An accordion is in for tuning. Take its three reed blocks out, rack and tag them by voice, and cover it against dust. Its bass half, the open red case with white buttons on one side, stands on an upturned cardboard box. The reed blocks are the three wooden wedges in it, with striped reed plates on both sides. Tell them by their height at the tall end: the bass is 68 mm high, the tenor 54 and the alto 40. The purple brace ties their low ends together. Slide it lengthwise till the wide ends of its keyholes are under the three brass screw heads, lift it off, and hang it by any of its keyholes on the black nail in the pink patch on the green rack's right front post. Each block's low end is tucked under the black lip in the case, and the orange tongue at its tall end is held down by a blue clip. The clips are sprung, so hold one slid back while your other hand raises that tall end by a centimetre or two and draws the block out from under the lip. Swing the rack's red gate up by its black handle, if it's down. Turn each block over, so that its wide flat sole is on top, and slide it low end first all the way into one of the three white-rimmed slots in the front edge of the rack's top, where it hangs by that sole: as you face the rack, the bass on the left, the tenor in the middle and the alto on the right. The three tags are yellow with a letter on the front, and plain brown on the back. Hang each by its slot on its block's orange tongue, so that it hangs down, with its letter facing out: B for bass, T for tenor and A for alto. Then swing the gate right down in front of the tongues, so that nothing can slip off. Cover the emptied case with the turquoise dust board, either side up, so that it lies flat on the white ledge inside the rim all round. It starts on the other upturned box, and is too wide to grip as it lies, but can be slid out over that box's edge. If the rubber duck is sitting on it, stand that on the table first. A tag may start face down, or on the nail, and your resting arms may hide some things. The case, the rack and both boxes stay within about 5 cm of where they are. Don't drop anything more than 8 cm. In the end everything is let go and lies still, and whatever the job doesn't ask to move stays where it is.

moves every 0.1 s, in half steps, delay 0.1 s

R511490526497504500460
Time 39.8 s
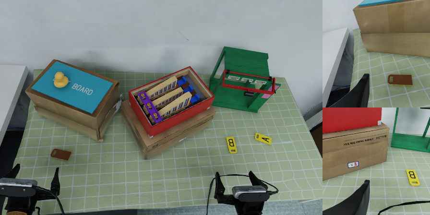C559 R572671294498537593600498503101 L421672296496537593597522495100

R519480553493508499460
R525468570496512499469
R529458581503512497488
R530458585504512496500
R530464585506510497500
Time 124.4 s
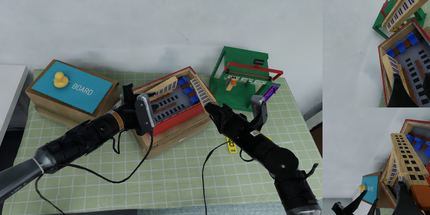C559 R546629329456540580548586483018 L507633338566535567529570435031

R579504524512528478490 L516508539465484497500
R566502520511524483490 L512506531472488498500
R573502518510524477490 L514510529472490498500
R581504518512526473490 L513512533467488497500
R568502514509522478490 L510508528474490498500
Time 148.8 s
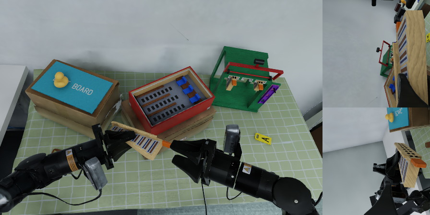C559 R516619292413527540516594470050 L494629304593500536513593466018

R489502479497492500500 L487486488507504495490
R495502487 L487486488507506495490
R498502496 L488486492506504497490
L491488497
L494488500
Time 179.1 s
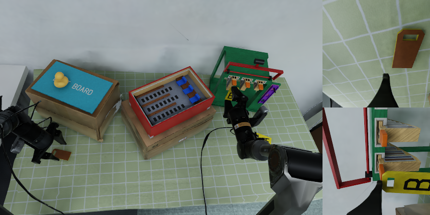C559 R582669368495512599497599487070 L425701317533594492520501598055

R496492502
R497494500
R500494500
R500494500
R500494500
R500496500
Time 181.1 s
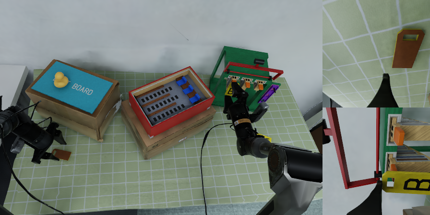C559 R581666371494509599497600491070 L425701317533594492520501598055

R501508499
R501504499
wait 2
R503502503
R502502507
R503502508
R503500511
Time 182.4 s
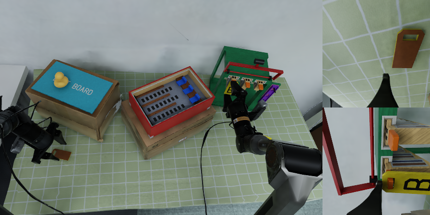C559 R581668374494509599497600491070 L425701317533594492520501598055

R502498507
hold
hold
hold
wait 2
R500498500503500500514
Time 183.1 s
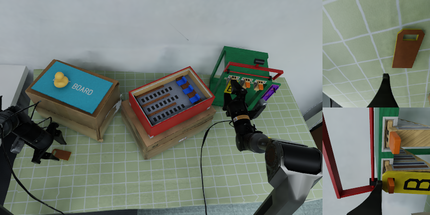C559 R582668375494509599497600491070 L425701317533594492520501598055

R500498500503500500513
R500498500501500499507
R500496500
R500496500
R500496500
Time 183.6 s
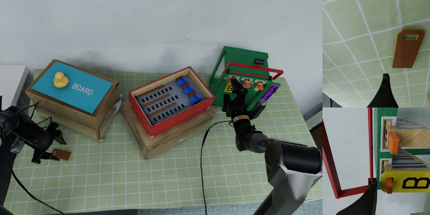C559 R582668375494509599498600491082 L425701317533594492520501598055

R500496500
hold
R500500473
R499502448500500497500
R505516442492500485500
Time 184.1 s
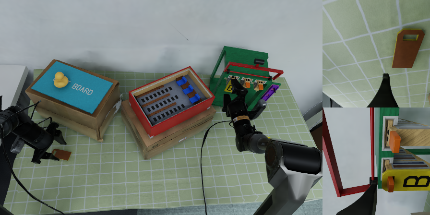C559 R581668374494508599498600491082 L425701317533594492520501598055

R511526450485502472500
R518536465477502463500
R520544472473500459500
R523550475471500457500
R524550474470498456500
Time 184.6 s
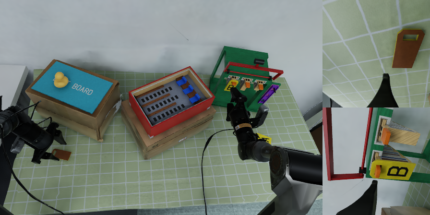C559 R584672366498520598521596481082 L425701317533594492520501598055

R524550474470498456500
R524550474469496457500
R526548475470494459473
R527548473470494459473
R526544475470492459486
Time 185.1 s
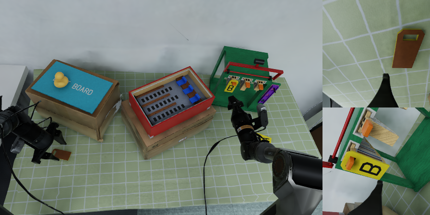C559 R587680363502536593547582467063 L425701317533594492520501598055

R527540476470490459500
R529538478469490460500
R529534480472488460500
R529532480470486462500
R530530479470486462500
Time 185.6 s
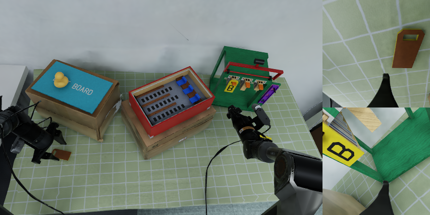C559 R592688359507554584572555459055 L425701317533594492520501598055

R530530479470484462500
R530528479470482464500
R530528479470482464500
R530528479469482466500
R529526478469478466500
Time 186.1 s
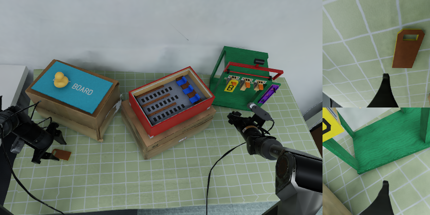C559 R596693356511565575587530461055 L425701317533594492520501598055

R530528479468480467500
R532528478466478469500
R529528478465476470500
R530528476465476473500
R530528476465474473500
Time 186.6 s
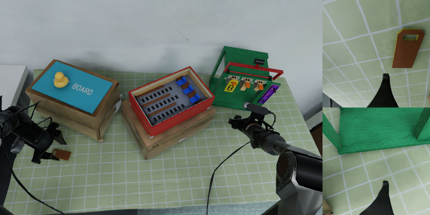C559 R602696353516577562597500475055 L425701317533594492520501598055

R532526475465472473500
R533524476465472473500
R533520476464470474500
R533520476464470477500
R532518475463470482500
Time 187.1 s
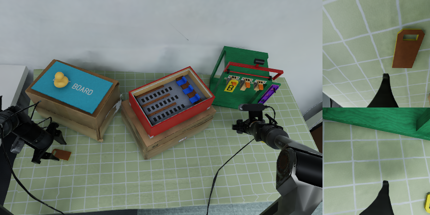C559 R607699351520585549597478499055 L425701317533594492520501598055

R529518475464470483500
R529516475464470483500
R529516475464468486500
R529514475464468486500
R532512475464466486500
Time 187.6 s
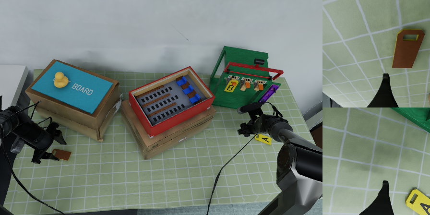C559 R613701349521591535591469528055 L425701317533594492520501598055

R529510475464466489500
R530508473464466491500
R530508473464464491500
R530506473464464494500
R527506473463466496500
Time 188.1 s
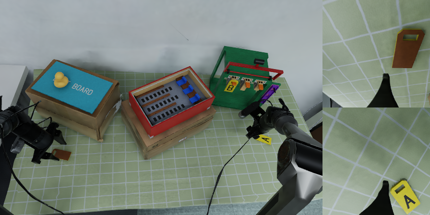C559 R618702347521596521576471558055 L425701317533594492520501598055

R527504473465466497500
R526504472465464500500
R527504471466462501500
R526502472468466503500
R522502474472470504500
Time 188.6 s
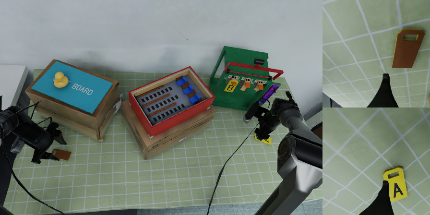C559 R624701346519598508556482581055 L425701317533594492520501598055

R516502474475476504500
R515502475476478505500
R515502475476478505500
R516502474476478505500
R512502475482486505500
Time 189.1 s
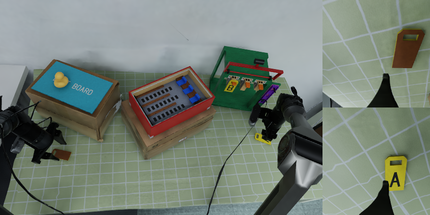C559 R627701344517598500541493591055 L425701317533594492520501598055

R506502479486494503500
R504504481492500503500
R502504483493502502500
R502504483493504502500
R502504483493504502500
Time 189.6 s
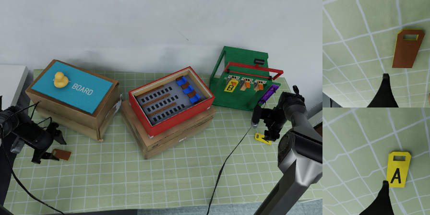C559 R628701343516599496535497594055 L425701317533594492520501598055

R502504486494504503500
R501502490
R501500496
hold
hold
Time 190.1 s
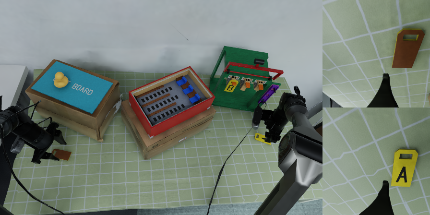C559 R628701342515599494537500593055 L425701317533594492520501598055

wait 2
R500506500
R503512500
R504516498
R507518498
R507518498
R506520497
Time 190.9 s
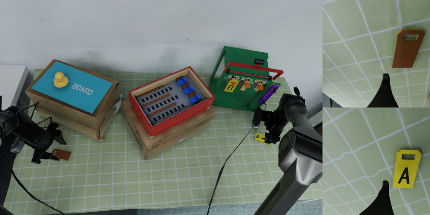C559 R629703341515599493537501593055 L425701317533594492520501598055

R504522496
R503524497
R503524497
R503524497
R501522496
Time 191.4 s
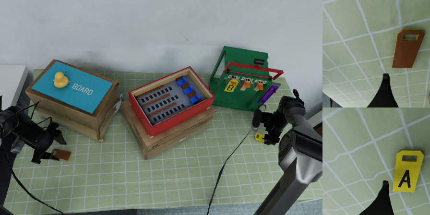C559 R630707341515599493538501593055 L425701317533594492520501598055

R501524496
R500524497
R500520497
R498520496
R498522496
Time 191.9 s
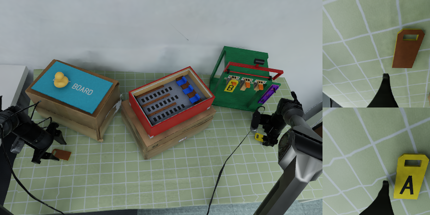C559 R630710341514599493537501593055 L425701317533594492520501598055

R500520497
R500514497499498499471
R501510496499498499471
R500510494499498499485
R498510493499500499494
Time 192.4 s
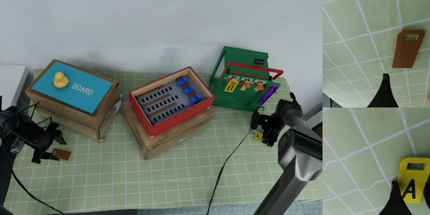C559 R630711342515599494537500593033 L425701317533594492520501598055

R500510494499500499494
R500500500500500500494
R500500500500500500504
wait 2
L504504498
L508508500
L511512500
L513516498
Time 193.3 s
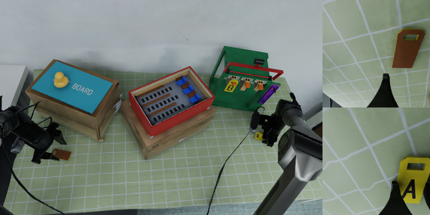C559 R630711342515599494538500593033 L425701318534594492520501598055

L515518498
L517520497
L515520495
L515518495
L514518497
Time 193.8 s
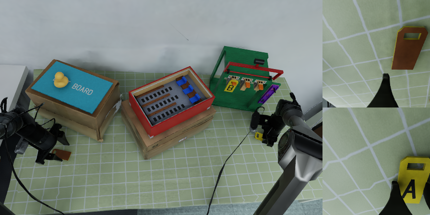C559 R630711341515599494538500593033 L427704318534594493520501598055

L514518497
L515520495
L511516494
L510518495
L507520495
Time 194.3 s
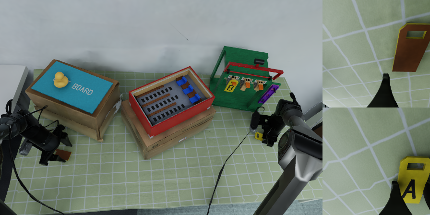C559 R630711341515599494538500593033 L429706318534594493519501598055

L507518495
L505518494
L505520494
L504518496
L504518496
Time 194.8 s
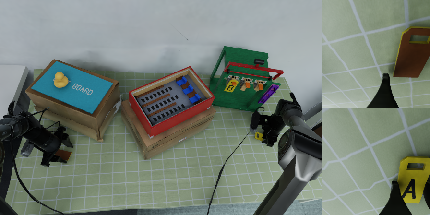C559 R630711341515599494538500593033 L429709318534594493519501598055

L504520496
L505518494
L505512494501502501471
L505510494500502503471
L500500500500500500484
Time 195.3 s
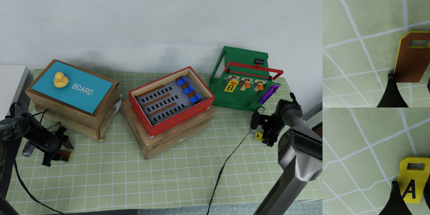C559 R630711341515599494538500593033 L429710318534594494519499598034

L500500500500500500493
L501502499500502500493
L501502499500500500493
R499478501501502499500 L499480499501500501490
R497456503504502498500 L497458500
R489454512515510495500 L497444500512512508490
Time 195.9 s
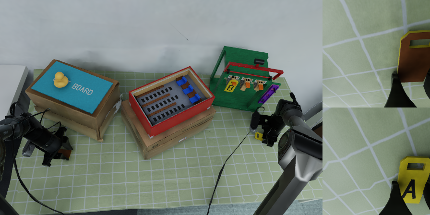C559 R630711341515599494538499593033 L429708318534594494519499598034

R481454523527518492500 L496438502519522515504
R479462532536526490500 L493442505526528522500
R477470539542528490500 L494450500528532523490
R479472540544528491500 L496454499529532524490
R480472539546528494500 L493458502532534524504
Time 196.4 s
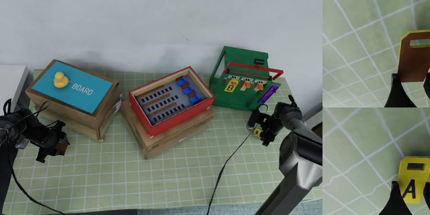C559 R626707343519598507551484585033 L428698319525597503533489594034

R482470537547528497500 L492458509535534524500
R482468537548528498500 L493458510535534524490
R482466537548528501500 L495458512534534526490
R482466537550528505500 L496458513534536526504
R482462537550526508500 L498456514535536527500
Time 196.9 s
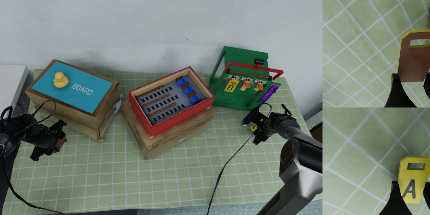C559 R622705347525592531567461562033 L427689321512597521557476579034

R482460537550526508500 L498456517535536527490
R480456536550526511500 L501456517535536524490
R480454536550524514500 L502454518535536524504
R483452533552522515500 L505454521535536524500
R486448533550522516500 L508452521536536526490
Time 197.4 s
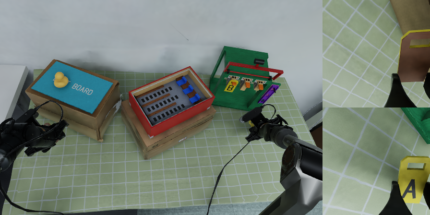C559 R618701350525582552579452537033 L427680324504592540577472558034

R486444533550522519500 L511452524536536526490
R484442532552520521500 L514450524535536524504
R486438530550518522500 L516450523535536524500
R485436527550516522500 L519448523535536524490
R487432526549514524500 L523448522536536526490
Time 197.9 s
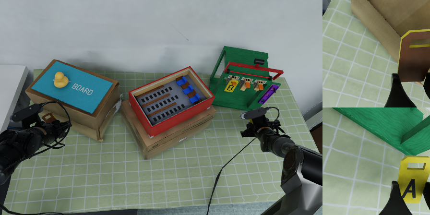C559 R614696354523569569589457514033 L428673328502583556590474535034

R487428526549514524500 L526448522536538526504
R488426525550512525500 L532446521535538524500
R487424523550510525500 L535446521536538523490
R487420520550510525500 L539444520536538523490
R487416517549508526500 L540444518536538523504
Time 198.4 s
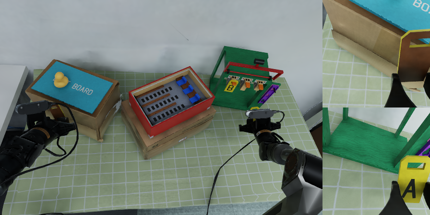C559 R610686357519548586597475493033 L433663332505569572599486506033

R488412516549506526500 L545444517535538521500
R488412513551504528500 L549444515535540521490
R487416517548502525500 L554444512535540521490
R487418523543500524500 L557444509535540521504
R493438529530500514500 L550454505530534517500
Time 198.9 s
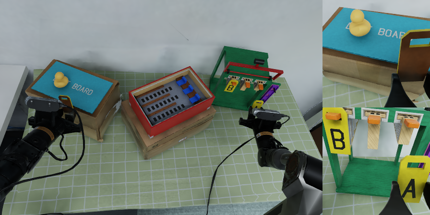C559 R607674359515525596599497486033 L441654336515555582598503480033

R497458527519500506500 L540464501523526510490
R501470528511500500500 L532472497517520508490
R503472530510500498500 L528476496514516505504
R505472530508500500500 L527476498514516505500
R505472530508500500500 L527476498514514502490
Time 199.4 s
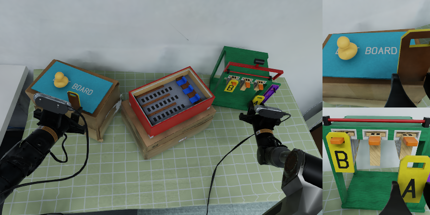C559 R606672362513521597599501486033 L446650337521548585594513469033

R505474527508502500500 L527478498513514501490
R504476520507502498500 L523482496511510500504
R503478514506502500500 L518484495507508498500
R505478513506502500500 L514488494506506497490
R505478513507502498500 L513488495506504497490
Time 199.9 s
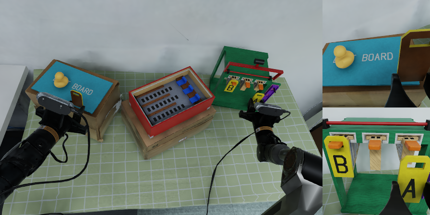C559 R606672364513521597599501486033 L448648338523546586593516466033

R505476513507502498500 L513488495506504497504
R505480510506500500500 L513488495506504497500
R503486506 L510490495504504498490
R500492503 L507494498
R499494501 L504500498501502499504
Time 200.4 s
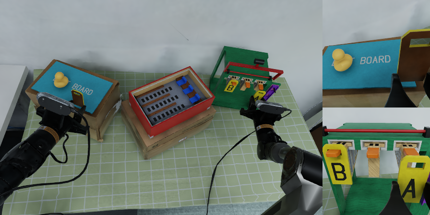C559 R607670365514518597599502486033 L449647337525544586592515465033

R500496500
L500500500500500500490
hold
L497500500500498500504
hold
